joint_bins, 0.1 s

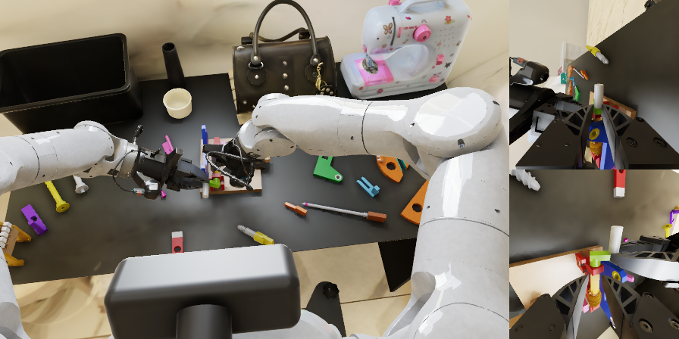R joints 0 -64 -33 -83 -15 -19 24, 480 20 70, 16 48 -86, 6 87 49, 22. L joints 2 -62 56 -61 32 -47 45, 441 58 74, -9 -87 -49, -11 49 -86, 21. Camera 0 -27 856, 51 -4 -86, -7 -100 0

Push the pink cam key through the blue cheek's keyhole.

131 131 128 124 129 127 129 61 126 130 129 128 131 126 131 58
